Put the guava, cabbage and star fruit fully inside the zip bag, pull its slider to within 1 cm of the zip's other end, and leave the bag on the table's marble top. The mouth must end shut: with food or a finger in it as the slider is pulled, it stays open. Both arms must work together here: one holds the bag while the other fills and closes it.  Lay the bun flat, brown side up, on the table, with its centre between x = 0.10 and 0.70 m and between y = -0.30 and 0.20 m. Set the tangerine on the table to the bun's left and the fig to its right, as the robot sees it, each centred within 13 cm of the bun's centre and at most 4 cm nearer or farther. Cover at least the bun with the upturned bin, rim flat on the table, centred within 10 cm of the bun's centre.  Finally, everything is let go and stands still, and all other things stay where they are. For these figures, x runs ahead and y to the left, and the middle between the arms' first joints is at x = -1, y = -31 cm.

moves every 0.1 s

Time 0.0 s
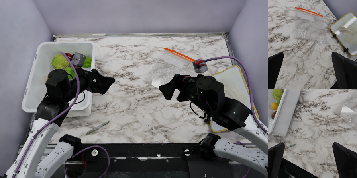C560 R532666345451534580583547531092 L469662356565516575573458446092

R504500501498500502500
R508500503497500504500
R518501506493500509489 L502501502499499499500
R524501507490499513489 L503502503498499498500
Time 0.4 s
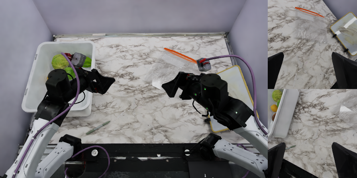C560 R535666347451535580582550528089 L469662356565516575573458446092

R531503508485498519478 L509507509493497496495
R532504506482494523485 L515511514489496493495
R532504504479490527476 L526517522484492489487
R528504501478486530485 L532520528481488486490
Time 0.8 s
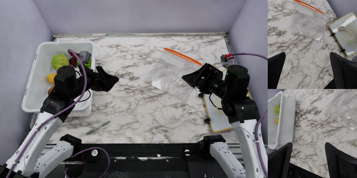C560 R555668355456538581571570506059 L474668360563524574572448455082

R520506502478482533476 L539522530479484483484
R515503504482481534486 L542524532478481481491
R508501507487480533485 L546527531478477479485
R506502510490482532494 L548525529480475478491
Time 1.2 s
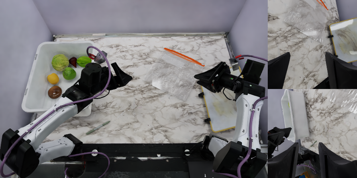C560 R564675360440541569548587489039 L486681366557538572571433479068

R501504512493484528491 L550525524483473477484
R499504513496486524495 L551526521485472476490
R497498510500489518500 L552526516488471476485
R498495509503491513500 L552527513490470476491
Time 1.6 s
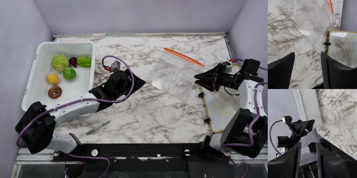C560 R565683365423532555524595478031 L505700368546550574562423513048

R499489505506494508500 L550528513491470476488
R499486503508496505500 L550527515492470475493
R499484502508497503500 L548523521492472475495
R499485501508497502500 L547523524492474475500
